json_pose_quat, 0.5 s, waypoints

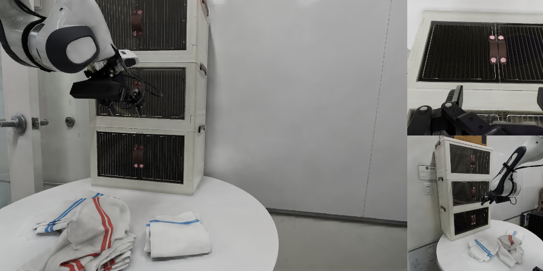R 674 7 327, 67 1 -74, -2 100 0, 87. Camera 47 -354 347, 98 16 -12, 16 -99 3
{"arm": {"position": [0.674, 0.007, 0.327], "rotation": [0.358, -0.007, 0.934, 0.002], "gripper": 0.087}}

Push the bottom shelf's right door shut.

{"done": true}
